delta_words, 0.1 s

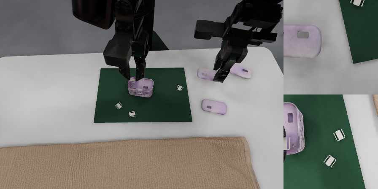R -32 465 311, -3 99 -13, -97 0 23, 19. L 272 521 359, 0 100 0, 24 0 97, 47. Camera 559, 0 88 47, 100 1 0

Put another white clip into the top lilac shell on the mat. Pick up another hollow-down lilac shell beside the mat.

R right 17 down 4 ccw 1 close 5 L right 0 tipaway 0 close 8
